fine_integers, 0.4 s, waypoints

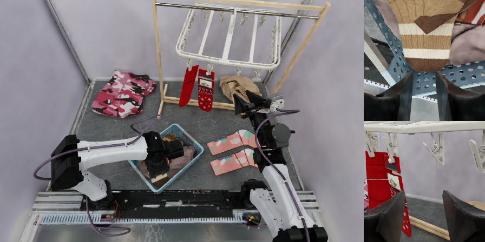R 292 -240 371, 86 32 39, 34 -94 0, 49. L 90 81 102, 20 12 -97, 39 -92 -4, 28. Camera -193 1 891, 57 -2 -82, -1 -100 2
29178,-23964,37080,-15639,-2745,-23644,4903,9028,8089,10239,-29800,-6061,-3362,2777

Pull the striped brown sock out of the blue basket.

29180,-23968,37077,-15641,-2744,-23644,5020,9181,8270,5949,-30622,-5902,-944,2784
